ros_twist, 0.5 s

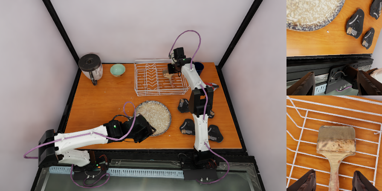R 582 -208 142, 56 11 -82, 18 -98 -1, 35. L 121 -39 171, 22 -63 -74, 25 -70 67, 45. Camera -155 -12 967, 54 1 -84, -1 -100 -2

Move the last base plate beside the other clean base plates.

right_twist: {linear: {x: -0.065, y: -0.003, z: 0.042}, angular: {x: 0.00, y: 0.02, z: 0.00}}
right_gripper: {position: 0.036}
left_twist: {linear: {x: 0.000, y: 0.000, z: 0.000}, angular: {x: 0.00, y: 0.00, z: 0.00}}
left_gripper: {position: 0.046}
